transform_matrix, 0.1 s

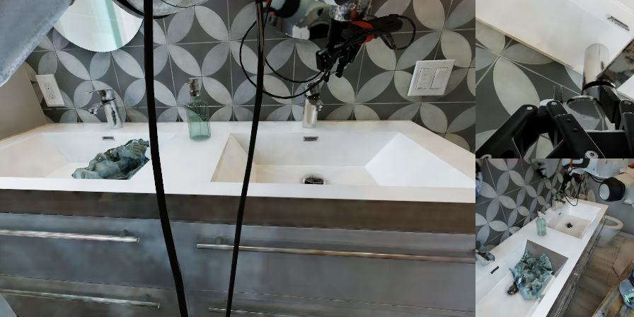R 822 -248 178, 41 11 -91, -64 74 -20, 44. Camera 14 -273 272, 82 37 -44, 39 -92 -4
matrix: -0.646 -0.644 0.410 0.822 -0.667 0.737 0.107 -0.248 -0.371 -0.205 -0.906 0.178; gripper: 0.044

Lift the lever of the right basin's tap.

matrix: -0.617 -0.666 0.420 0.827 -0.678 0.720 0.145 -0.245 -0.399 -0.195 -0.896 0.176
